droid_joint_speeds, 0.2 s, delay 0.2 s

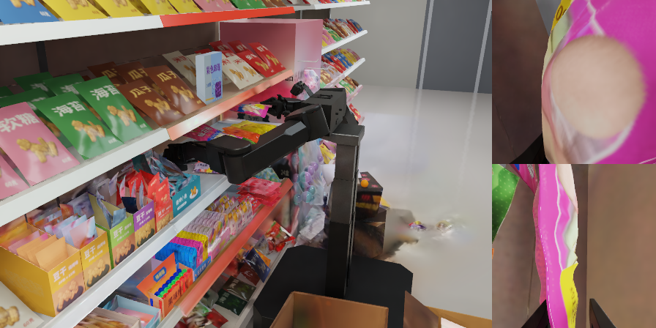R joints 5 55 -14 -141 27 25 -4, 330 -212 173, 76 64 11, -17 4 98, 26. L joints 69 -70 -77 103 -16 -22 -8, 518 324 53, 84 -32 -43, -32 34 -89, 32. Camera -393 1723 644, 36 -87 -34, -92 -38 0

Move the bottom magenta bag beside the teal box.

[0.00, 0.00, 0.00, 0.00, 0.00, 0.00, 0.00, 1.00, 0.02, -0.06, 0.06, 0.12, 0.26, -0.04, -0.22, 1.00]
